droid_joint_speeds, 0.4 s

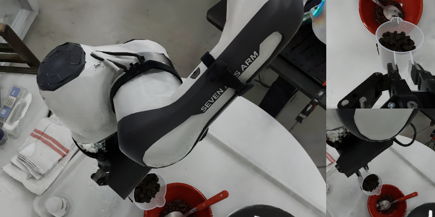R joints 1 44 -14 -89 27 126 58, 682 -82 184, -2 22 -98, 100 10 0, 25. Camera 740 80 831, -29 -31 -90, -73 69 0

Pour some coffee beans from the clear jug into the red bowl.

[0.00, 0.00, 0.00, 0.00, 0.00, 0.00, 0.00, 1.00]
